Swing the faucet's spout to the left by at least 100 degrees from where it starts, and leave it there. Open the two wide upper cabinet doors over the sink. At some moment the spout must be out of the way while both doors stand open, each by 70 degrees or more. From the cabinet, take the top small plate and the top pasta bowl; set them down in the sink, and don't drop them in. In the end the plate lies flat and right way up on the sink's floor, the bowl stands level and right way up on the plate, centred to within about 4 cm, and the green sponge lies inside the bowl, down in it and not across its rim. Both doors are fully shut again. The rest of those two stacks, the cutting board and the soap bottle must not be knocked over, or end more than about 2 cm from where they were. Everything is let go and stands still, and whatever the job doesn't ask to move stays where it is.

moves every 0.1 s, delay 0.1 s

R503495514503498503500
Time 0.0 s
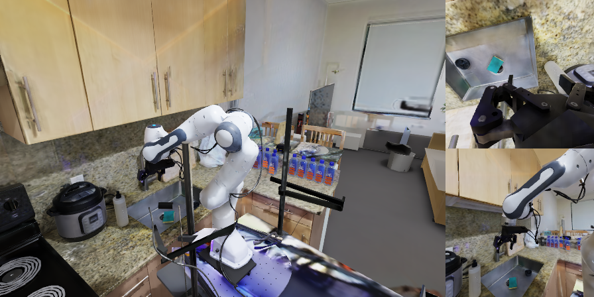C520 R398657532484598514425497434089e511560468

R507491528506495505500
R511487541509493507500
R516486548511493508500
R519485549512493508500
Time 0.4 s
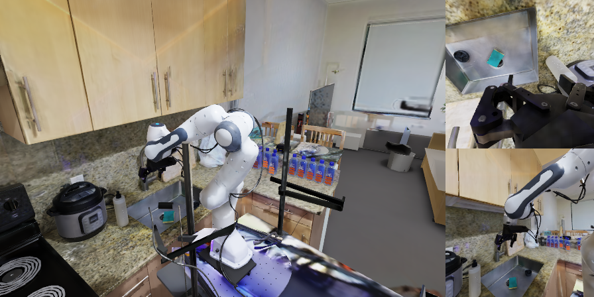C520 R398654542477596518428496430089e512560469

R520485547513492508500
R520484545514492508500
R520484545514492507500
R520484544514492507500
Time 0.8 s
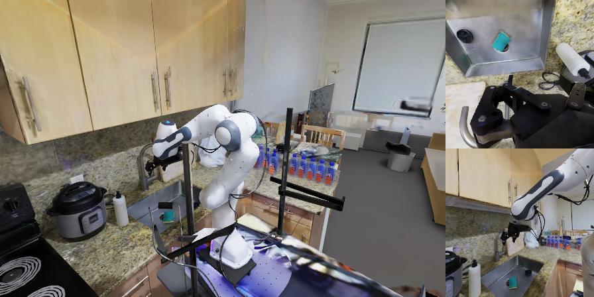C520 R401650554469591526433498426089e513560469

R520484545514492507500
R519485545514492507500
R519485544514493506500
R517486544515493506500
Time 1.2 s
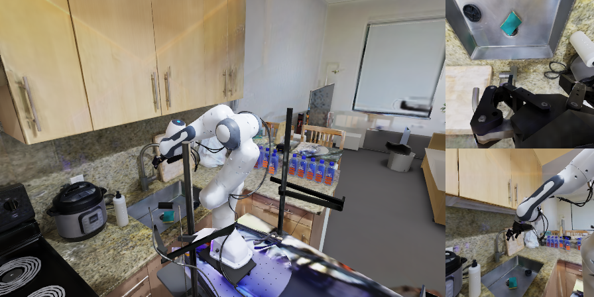C520 R406645568460585535438503422089e515561471

R515486543515493505500
R513489540514493505500
R509493529510494503500
R507495525509495503500
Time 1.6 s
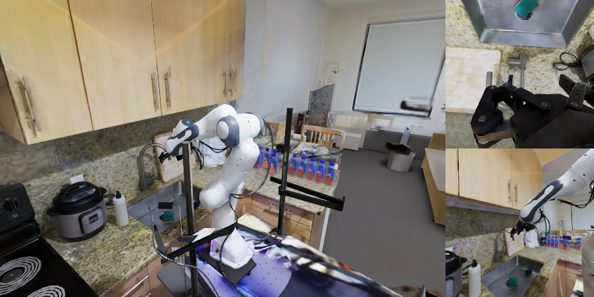C520 R410640582453577543442510419089e517560474

R505494521508495502500
R504494520508496502500
R504494519507496502500
R503495517506497502500
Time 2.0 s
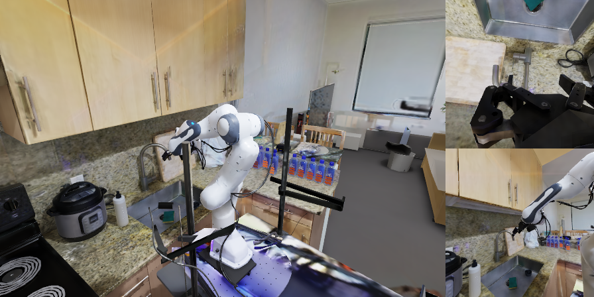C520 R412638588449572547444514418089e518560478

R503495514505497501500
R502495513504498501500
R501495513504498501500
R501494513504498501500
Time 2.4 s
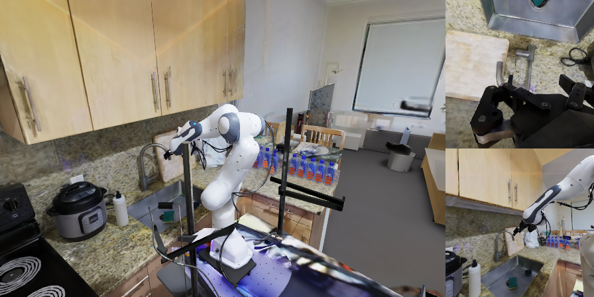C520 R413637591447570549446516418089e519560480

R501495513504498501500
R501496510504498501500
R500497507503499501500
R499498505
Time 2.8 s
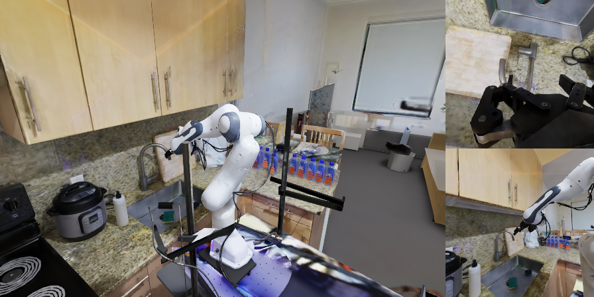C520 R414636594446568550446518418089e519560482

R499498503
R500499503
R500499503
R500499503
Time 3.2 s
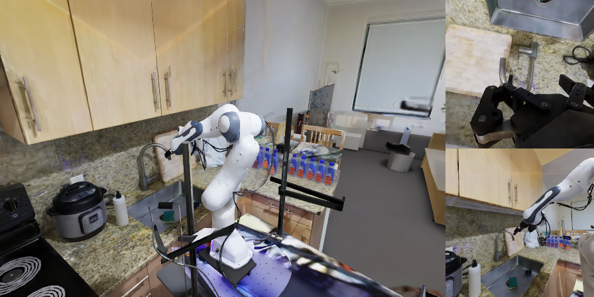C520 R414636594446567550447519418089e519560482

hold
hold
hold
hold
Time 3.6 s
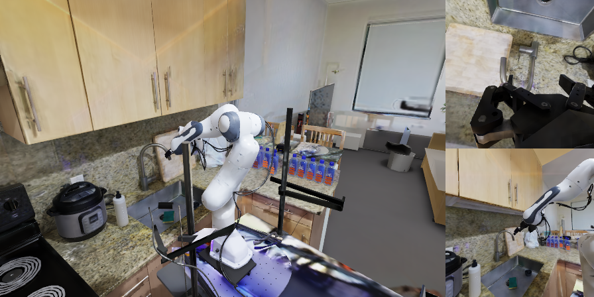C520 R414636595445567551447519418089e518560483

R492508509500500492483
R483517518501500484483
R484517518501500484486
R482526523500501485481
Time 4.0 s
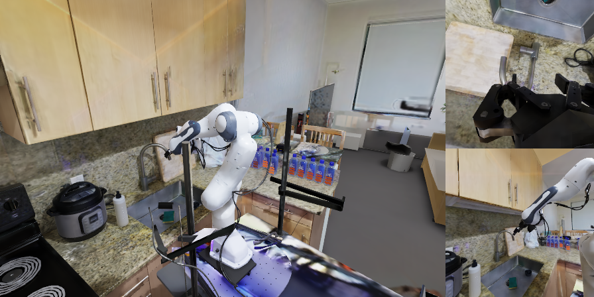C520 R410637597450570552450525417071e512559484

R483532527498501487485
R484535528498501488488
R482537529498502491500
R481539528498502494500
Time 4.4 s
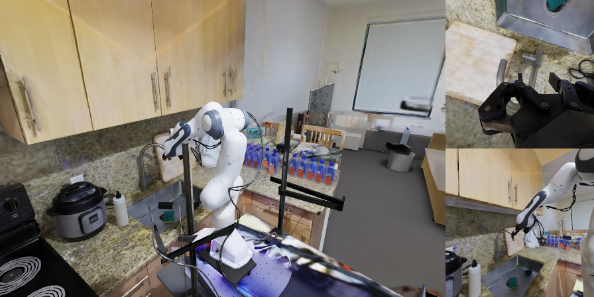C520 R405646603457574551454530417057e499558491

R485531522499502497500
R481530513499503499500
R478528504499503501500
R476521487497506502500
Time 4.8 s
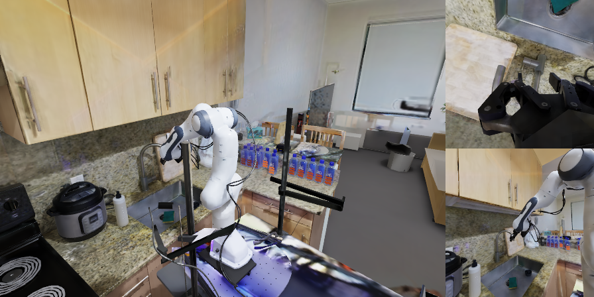C520 R400655608460576551454531417057e490559497

R474513472496508504500
R479506467496508504500
R480501464496510505500
R481499462496511506500
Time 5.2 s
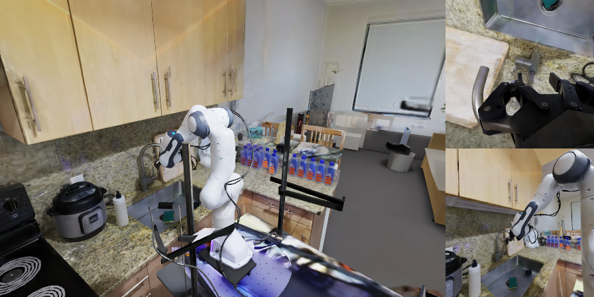C520 R391659601460576551449528418057e485559499

R481497461496512506500
R478495464495513507500
R477495467495514507500
R475495471495514506500
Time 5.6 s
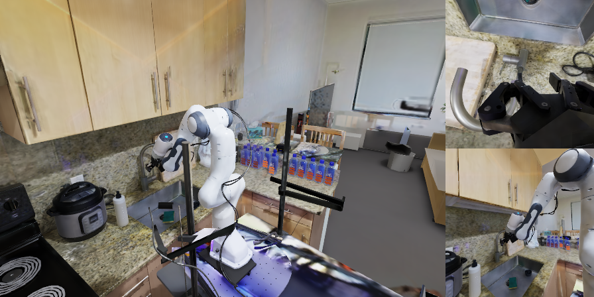C520 R382660589458576550441519422057e485559498

R472495476495514506500
R470495480496514507500
R467497483496514508500
R463499488495514509500
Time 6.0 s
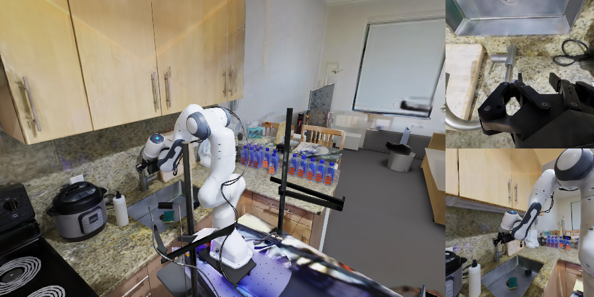C520 R371658579457575550432509427057e483559497

R460501493494514510500
R458501496494514510500
R455501500494514511500
R453501503493514511500
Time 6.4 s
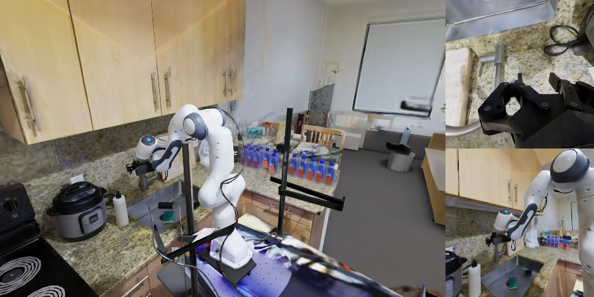C520 R359657575454574550424497435057e478561500

R454501506493513512500
R453500510493513512500
R453500513492513513500
R458500515493513512500
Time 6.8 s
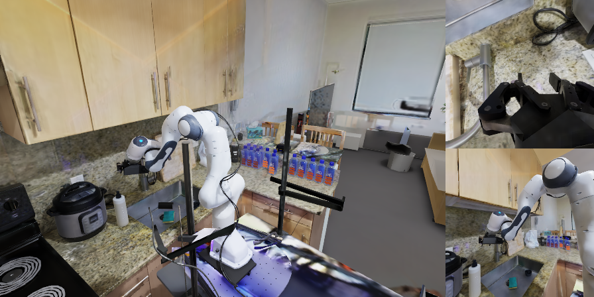C520 R343657574449572548419479445057e470565506

R458500519492512513500
R458500523491512514500
R464500522492511513500
R464500523491510513500
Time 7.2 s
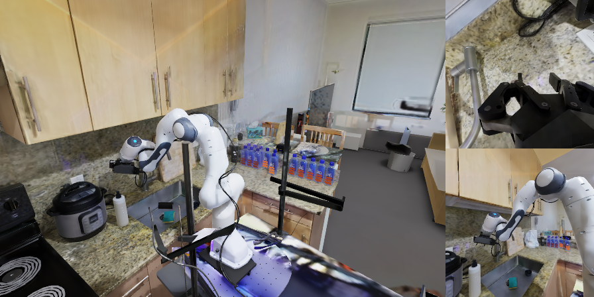C520 R331656578446569547417465456057e463570511

R464499523491509514500
R467499523491508514500
R470499522491507513500
R492491509493505509500
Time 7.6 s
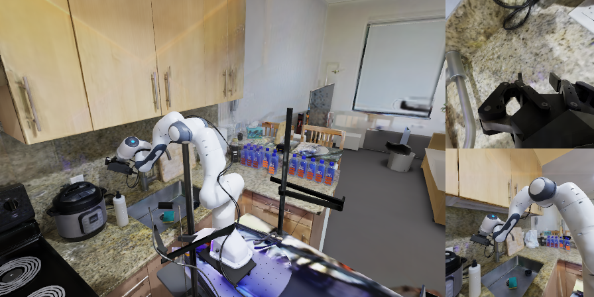C520 R322656583440566545420452465057e458575516

R512482497495504505500
R530473487497503503500
R543467481498503501500
R542475482498503500500
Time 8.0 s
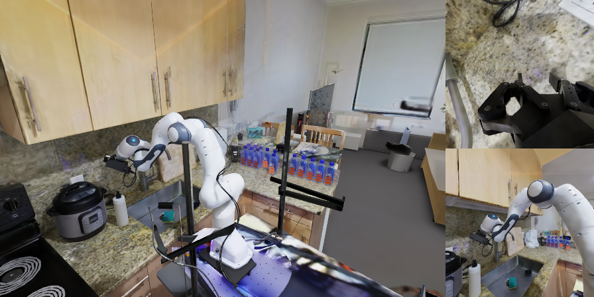C520 R321652583437564544422446467057e457575517

R536485486499503499500
R528495490499502498500
R521502493498502498500
R518504496498502498500
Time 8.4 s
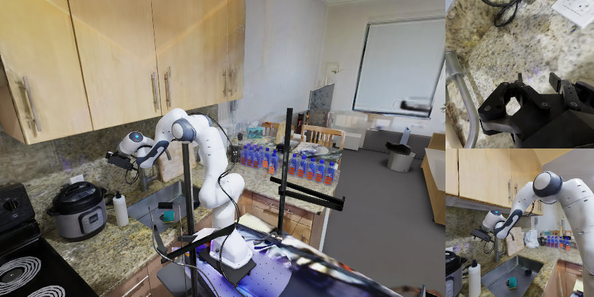C520 R326646580437564544422446468057e463570512

R516503497
R513501498
R509498498
R505498498
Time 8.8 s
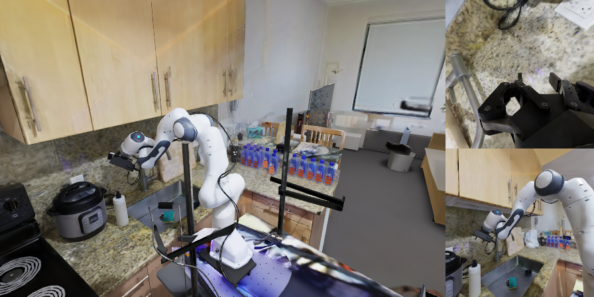C520 R330647580438565544421446470057e465569512

R502499499
hold
R499501502
R498501503
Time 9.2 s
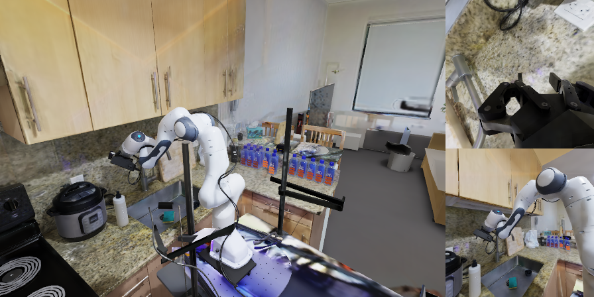C520 R331646579438565544421446470057e466568511

R498501502
R498500502
R497500502
R497500501
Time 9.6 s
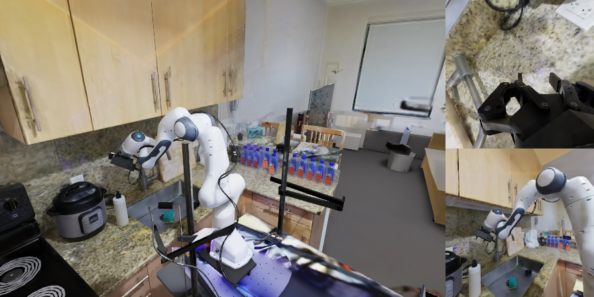C520 R331647579439566545421447470057e466568511

R497500501
R497499501
R497499501
R497500501
R498500501
R498501501
R498501501
R498501501
hold
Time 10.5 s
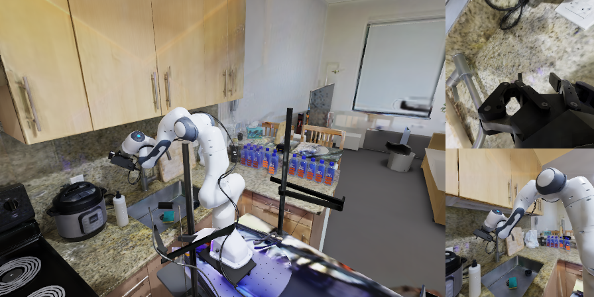C520 R331646579439565545421447470057e466568511

hold
hold
hold
hold
R515498502503498497523
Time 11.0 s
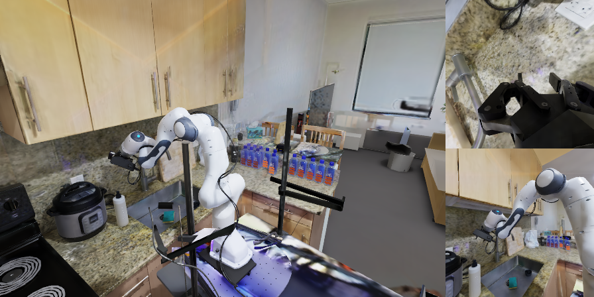C520 R330646580439565545421447470057e466568511

R530497505506496493523
R544495508508495490520
R556494508509494488511
R562493506510493487500
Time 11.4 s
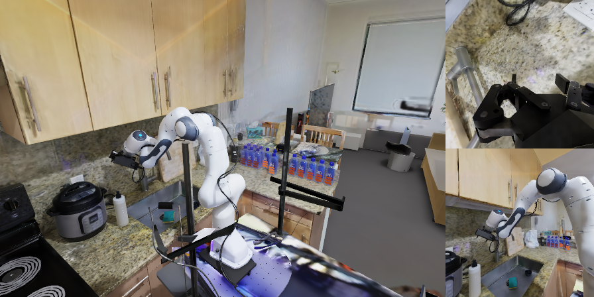C520 R335646583440566545420453463079e468567511

R564493504510493486500
R564494504510493486493
R564494504510492486493
R560495504509492486495
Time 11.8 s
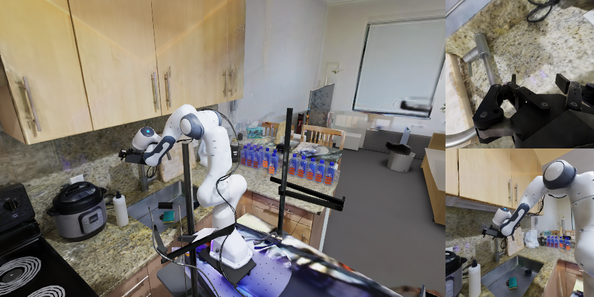C520 R350644588445569548418469452072e476563505

R560495505510492486500
R559494507510491486500
R555494507509492487500
R555494510510491487491
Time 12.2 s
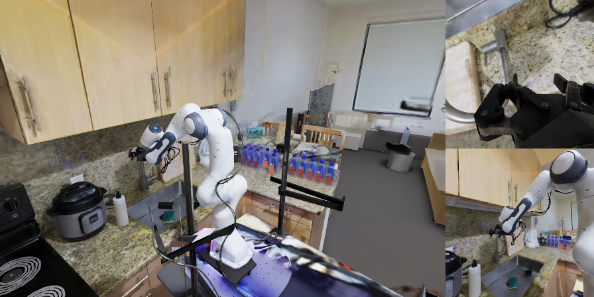C520 R362643592449571549420482443073e480560500

R555493512510490486491
R549494510509491488493
R548493511509490488500
R548493513509489487500
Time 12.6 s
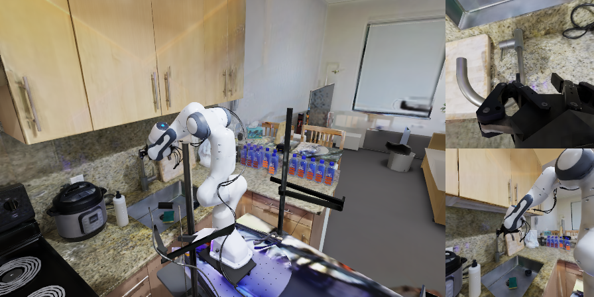C520 R375642598454573551425498434064e484559495

R542493511508490489500
R542493514508489489500
R542493516508488488500
R536494512507490490500
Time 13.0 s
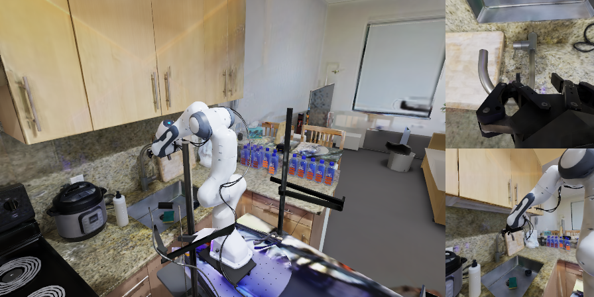C520 R387641605457574552435514426064e488558494

R537494516508489490500
R537494518509487489500
R531495514507489491500
R530495516507489491500
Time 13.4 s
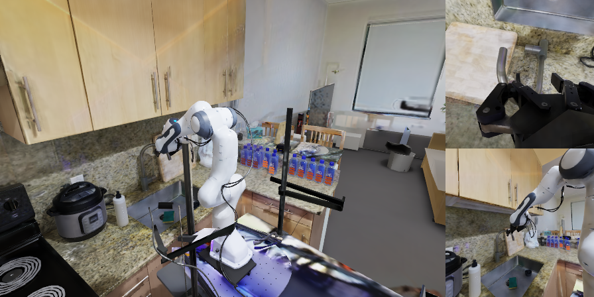C520 R396641612459574553446527420064e490558494

R527494516507489491500
R525493517506489491500
R519493513505492494500
R514492512504493495500
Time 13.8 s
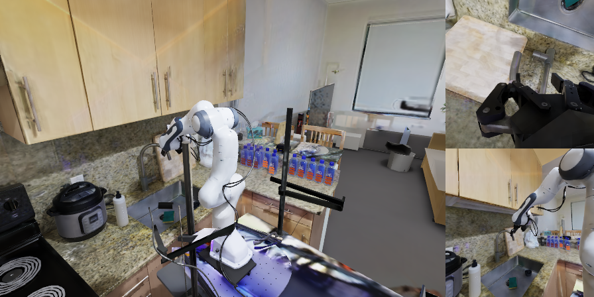C520 R403641617461575553457537417064e491558495

R511493511504494496500
R510494511504495496500
R510495512503495497500
R509496512503496497500
